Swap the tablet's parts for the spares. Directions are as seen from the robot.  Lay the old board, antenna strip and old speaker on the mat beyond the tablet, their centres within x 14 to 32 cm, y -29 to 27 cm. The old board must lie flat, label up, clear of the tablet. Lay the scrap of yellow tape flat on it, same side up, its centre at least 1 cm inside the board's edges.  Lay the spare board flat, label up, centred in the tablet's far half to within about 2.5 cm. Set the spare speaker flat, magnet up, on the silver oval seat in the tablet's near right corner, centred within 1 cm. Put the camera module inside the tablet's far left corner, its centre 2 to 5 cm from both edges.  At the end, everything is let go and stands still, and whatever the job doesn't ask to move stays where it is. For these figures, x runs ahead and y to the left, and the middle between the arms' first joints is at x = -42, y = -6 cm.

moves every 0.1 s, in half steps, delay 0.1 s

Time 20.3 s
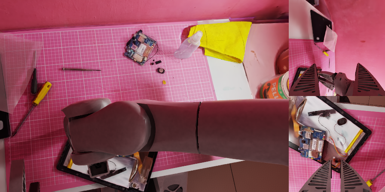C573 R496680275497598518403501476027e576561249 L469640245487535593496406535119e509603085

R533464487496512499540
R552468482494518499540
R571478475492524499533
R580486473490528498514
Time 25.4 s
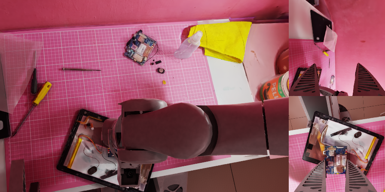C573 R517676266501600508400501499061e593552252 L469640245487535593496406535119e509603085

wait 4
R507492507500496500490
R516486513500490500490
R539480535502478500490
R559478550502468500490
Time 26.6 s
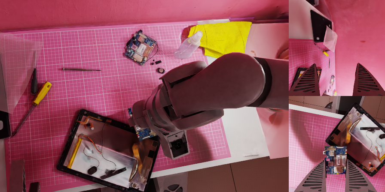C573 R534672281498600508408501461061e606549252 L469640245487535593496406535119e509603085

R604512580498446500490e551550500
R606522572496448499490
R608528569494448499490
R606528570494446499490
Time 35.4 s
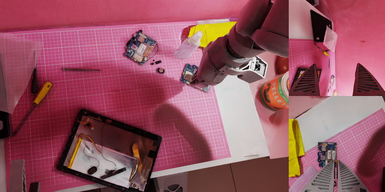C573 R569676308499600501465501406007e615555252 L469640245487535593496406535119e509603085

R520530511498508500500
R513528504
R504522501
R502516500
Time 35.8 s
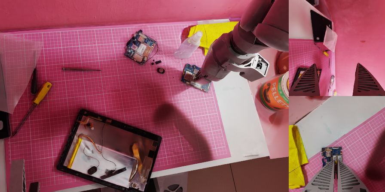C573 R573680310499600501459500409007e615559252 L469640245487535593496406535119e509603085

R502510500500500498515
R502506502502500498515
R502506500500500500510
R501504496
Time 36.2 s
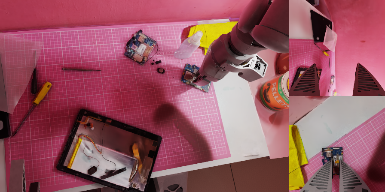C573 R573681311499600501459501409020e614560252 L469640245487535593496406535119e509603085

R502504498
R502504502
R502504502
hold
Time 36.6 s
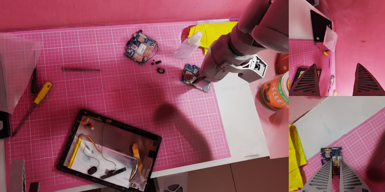C573 R573682310499600501459500409021e614560252 L469640245487535593496406535119e509603085

hold
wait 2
R500492500
R500484500502500498500
R497472493502498498500
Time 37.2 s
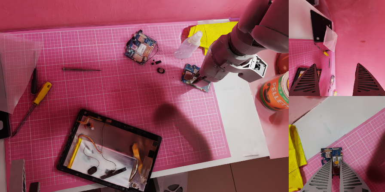C573 R573682310499600501459500409021e615560252 L469640245487535593496406535119e509603085

R492462487500496500500
R475460469502490502500
R461464451501484504500
R430474468501478506500
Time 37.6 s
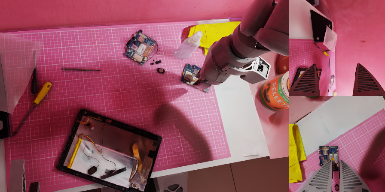C573 R570676306499600501464501407021e615555252 L469640245487535593496406535119e509603085

R405484496503472507500
R401492536503468507500
R413498561501470506500
R437510563501478504500
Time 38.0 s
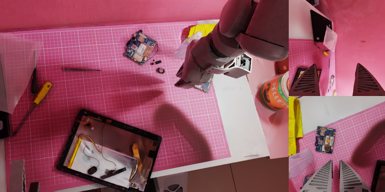C573 R554673308494600502483501402021e609554253 L469640245487535593496406535119e509603085

R451518549500482502500
R473526526500490502500
R482528511
R494524501
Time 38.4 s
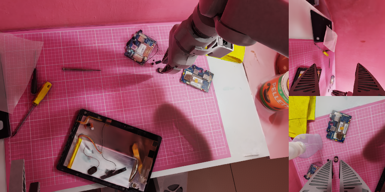C573 R546676316492600502493501400021e599561254 L469640245487535593496406535119e509603085

R498518502
R500510502
R499504504
hold
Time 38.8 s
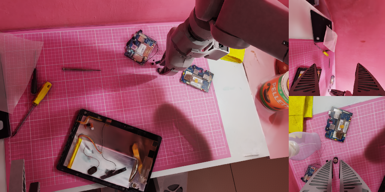C573 R545679316492600501493501400021e598564254 L469640245487535593496406535119e509603085

hold
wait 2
R500504502500502500500
R500506502500506500500
R498512502500510500500
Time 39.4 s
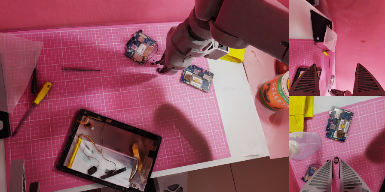C573 R545680317492600502492501400021e598564254 L469640245487535593496406535119e509603085

R494514499500512500500
R493516495498508500500
R497516495
R497512493
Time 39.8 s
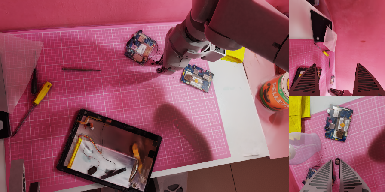C573 R545682318493600503487502401021e596567254 L469640245487535593496406535119e509603085

R497510493
R499504496
R499502496
R499502496500500500495
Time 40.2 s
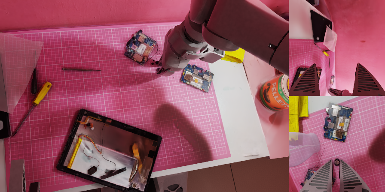C573 R545683317493600502486501401022e595568253 L469640245487535593496406535119e509603085

R499502496500500500495
R499502496500500502495
R498498498500502502495
R497496495500502502495
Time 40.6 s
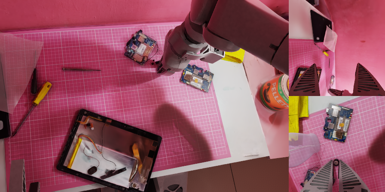C573 R545683317493600502487501401015e596568253 L469640245487535593496406535119e509603085

R496498497500500500495
R496498497498500500495
R498498498498500500495
R501494496500500500508
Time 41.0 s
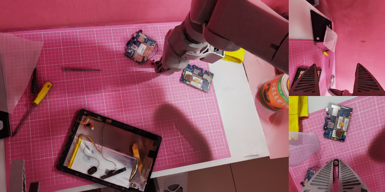C573 R545683317493600502487501401014e596567254 L469640245487535593496406535119e509603085

R499488496
R500476500
R500470500
R500474498
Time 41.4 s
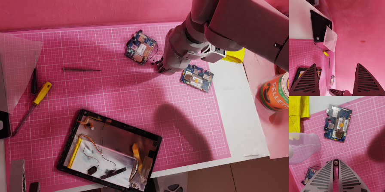C573 R545681317493600503487502401014e597565254 L469640245487535593496406535119e509603085

R500478498
R501486496
R501492496
R501496496
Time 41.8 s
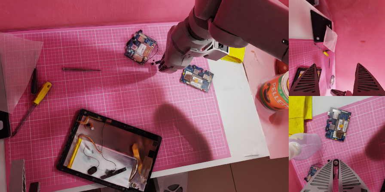C573 R545678317493600503487502401014e597563254 L469640245487535593496406535119e509603085

R498496498
R498496498
hold
hold
hold
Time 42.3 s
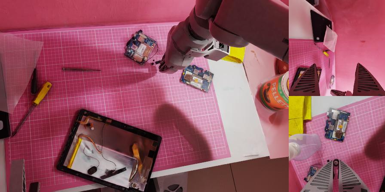C573 R545678317493600502487501401014e597563254 L469640245487535593496406535119e509603085

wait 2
R498494489498502500500
R495486479
R490476452500504500500
R486468435502506500500
R484472410500508500500
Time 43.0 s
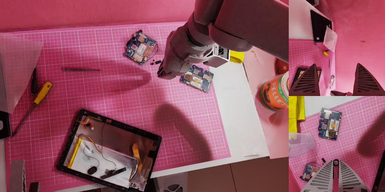C573 R543675310492600502484500401014e599558254 L469640245487535593496406535119e509603085

R481480395500510500500
R481490383500510498500
R483496382502510498500
R483500380502510498500
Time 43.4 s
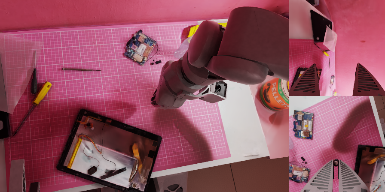C573 R538671291492600502477500403014e605552253 L469640245487535593496406535119e509603085

R483500382500510498500
R479500385500510500500
R470500388502510500500
R472510388504510501500
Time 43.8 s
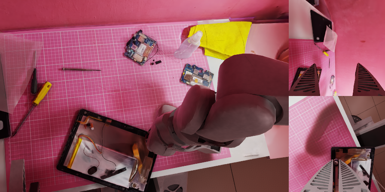C573 R534671263493600502468499405014e607550252 L469640245487535593496406535119e509603085

R472520388504508501500
R476526401502508500500
R481530418502506500500e477526506
R489528443e485530506
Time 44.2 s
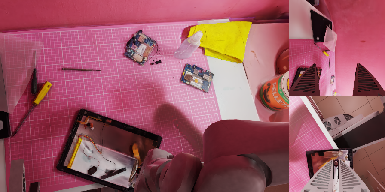C573 R529675242493600504462501408014e604548252 L469640245487535593496406535119e509603085

R489522456498502502500
R493512479
R497504491
hold
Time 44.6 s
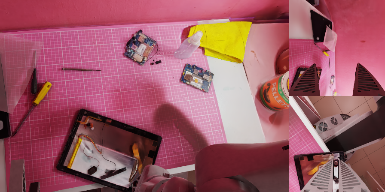C573 R528678236493600503461500408014e602552253 L469640245487535593496406535119e509603085

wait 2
R498504500
R496506497
R496510497
R498512500
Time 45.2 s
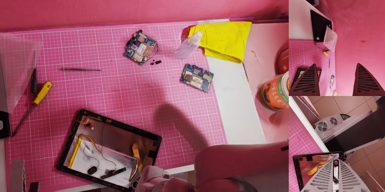C573 R527679235493600503460500408014e602552253 L469640245487535593496406535119e509603085

R500514502
R499516504
R499512506
R499510506
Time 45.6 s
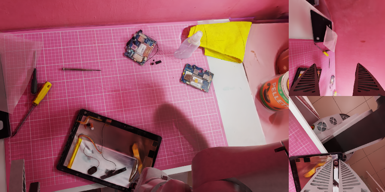C573 R527681234493600503460500408014e601554253 L469640245487535593496406535119e509603085

R501506506502500498514
R501504504502500498509
R499502504
hold
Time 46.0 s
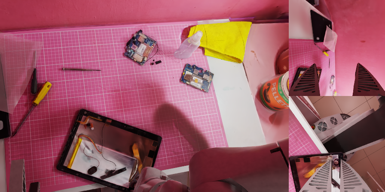C573 R527681235493600504461501408024e600554253 L469640245487535593496406535119e509603085

R501502504
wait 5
R500492500
R500482500
R496468501500496502500
R489460502500488502500
R481466507500474502500
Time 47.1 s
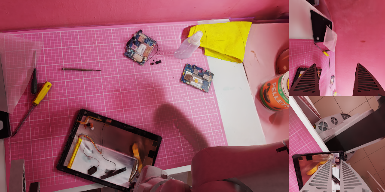C573 R527679236493600504461501408023e601553253 L469640245487535593496406535119e509603085

R469474515502462502500
R463486518501450504500
R457494517501440504500
R462500512497440504500
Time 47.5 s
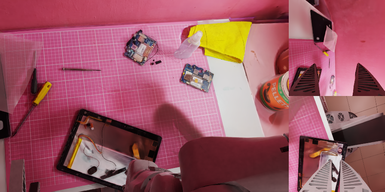C573 R519673239488599503490502401023e597552253 L469640245487535593496406535119e509603085

R462502508498444502500e477540502
R475504506496458501500
R482504499496468499500
R490508498498482500500
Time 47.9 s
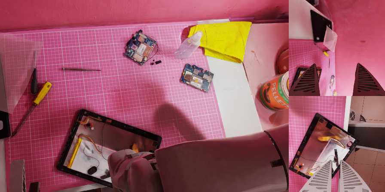C573 R511674242485599498525502403023e593558253 L469640245487535593496406535119e509603085

R492512497498490500500
R499516496e494492499
R501516496e494492499
R498504498
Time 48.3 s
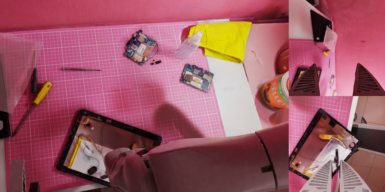C573 R510677242486599496532501405023e592558253 L469640245487535593496406535119e509603085

hold
hold
hold
R498500500
R496504499
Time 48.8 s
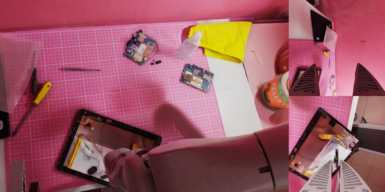C573 R510677242486599496532501405023e592558253 L469640245487535593496406535119e509603085

R494508497
R494514497
R498516498
R500516500
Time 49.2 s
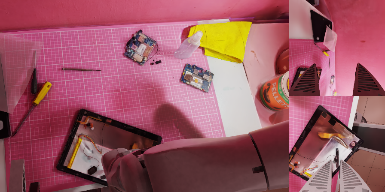C573 R509678242486599496532501405023e591558253 L469640245487535593496406535119e509603085

R498514500
R498512500
R500506502
R500504502
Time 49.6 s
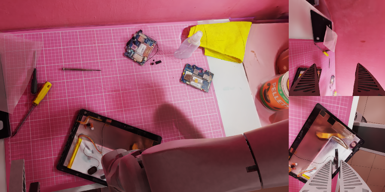C573 R509680241486599495532500405023e590560253 L469640245487535593496406535119e509603085

R500502502502500500495
R500502502502500500495
R500502498500500500495
R501502496500500500495
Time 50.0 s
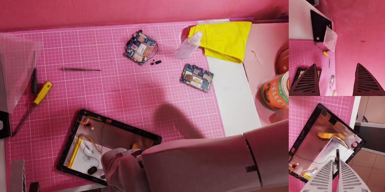C573 R508681242486599497532501405017e590560253 L469640245487535593496406535119e509603085

R500500498500500500495
R500500498500500500495
R500500498500500500495
R500500500500500500495
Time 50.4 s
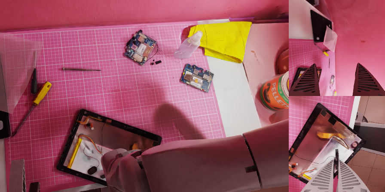C573 R509681242486599497532501405011e590560253 L469640245487535593496406535119e509603085

R500500502500500500495
R500500500500500500495
R500500500500500500495
R500494500500500500508
R500488500
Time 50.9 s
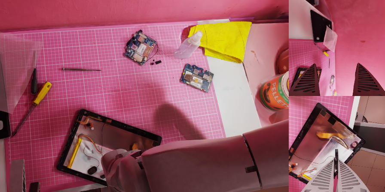C573 R509681242486599496532501405009e590560253 L469640245487535593496406535119e509603085

R504480503
R506472503
R506474503
R504480503
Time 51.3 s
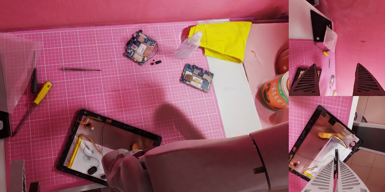C573 R509678242485599496532501405009e591559253 L469640245487535593496406535119e509603085

R504488503
R502494502
R502496500
hold
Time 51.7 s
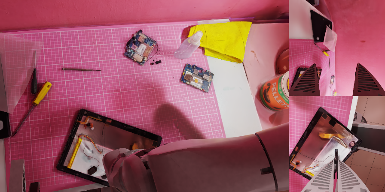C573 R509676242485599496532501405009e592557253 L469640245487535593496406535119e509603085

hold
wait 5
R504492511500504500500
R511486520500508500500
R522480548500516500500
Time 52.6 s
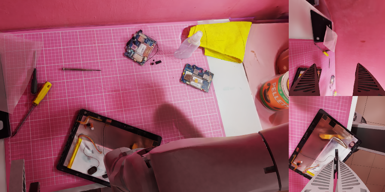C573 R510675243486599496530501405009e593556253 L469640245487535593496406535119e509603085

R533478570500524502500
R546484599502534502500
R558496615502540500500
R560502628502544500500
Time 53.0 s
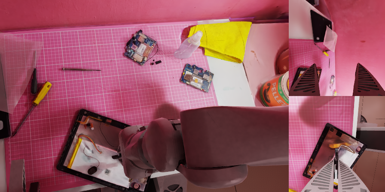C573 R517671257484599498513500401009e601555253 L469640245487535593496406535119e509603085

R562504628502544502500
R565510624500544502500
R565516622500544502500
R564524618500544500500
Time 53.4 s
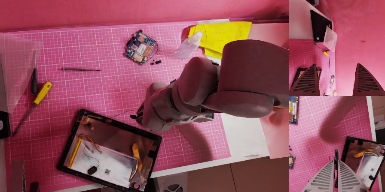C573 R529671282483598504484501401009e609557253 L469640245487535593496406535119e509603085

R566528616500544500500
R561532607500540500500
R557534597500536500500
R541534570500526500500
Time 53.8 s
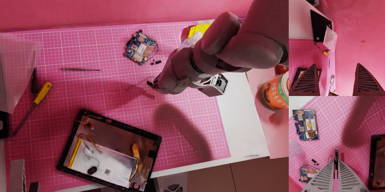C573 R540675305484598509456501410009e611563253 L469640245487535593496406535119e509603085

R528532549500520500500
R514528527500510500500
R506526511
R503522505
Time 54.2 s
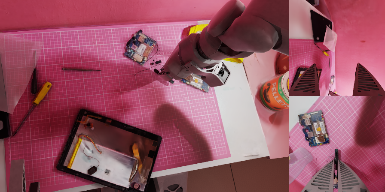C573 R545680313485598511446501416009e609567253 L469640245487535593496406535119e509603085

R503516505
R501510504500500500514
R503508505500500500513
R503506505502500498508
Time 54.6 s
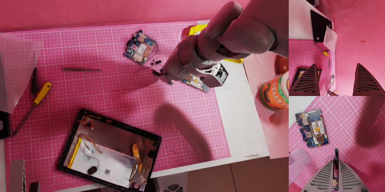C573 R545682313485598510446500416017e609568253 L469640245487535593496406535119e509603085

R503506505
R502506502
hold
hold
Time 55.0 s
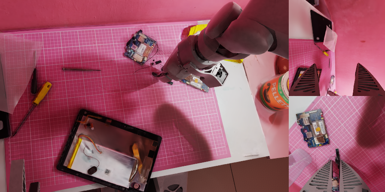C573 R546682314485598511446501416021e609568253 L469640245487535593496406535119e509603085

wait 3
R500492500
R500484500
R490468500499502504500
R482458501501502506500
R454456509508504512540
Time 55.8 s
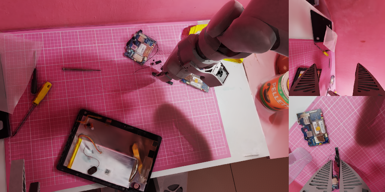C573 R544679314484598511446501416021e610567253 L469640245487535593496406535119e509603085

R433460515513506516540
R437474552516508525540
R451490585518510527540
R480504586514510523536
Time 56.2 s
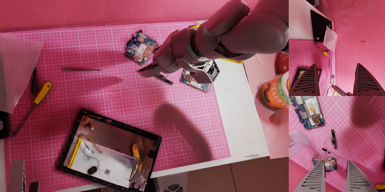C573 R533673321472594521442501418076e612567253 L469640245487535593496406535119e509603085

R492508570511506518519
R503518545508504512506
R502524523505502507500
R503522507
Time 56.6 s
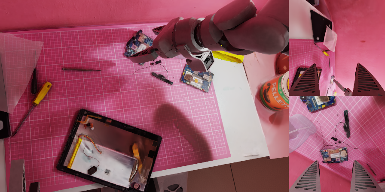C573 R530675333463588529439501421102e615573252 L469640245487535593496406535119e509603085

R504518503
R504510503
R504504503
hold
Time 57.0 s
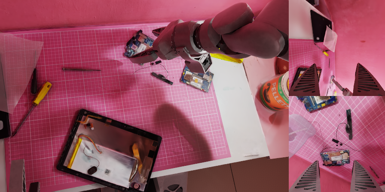C573 R531678333463588530439501421102e615575252 L469640245487535593496406535119e509603085

hold
R495502503
R493506507
R489510506498502500500
R489512506
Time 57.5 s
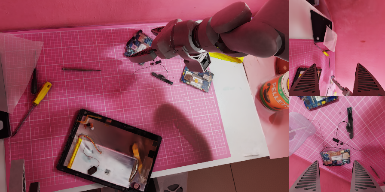C573 R530678334463588530439501421102e614575252 L469640245487535593496406535119e509603085

R492514501
R496514497
R498512498
R498508500
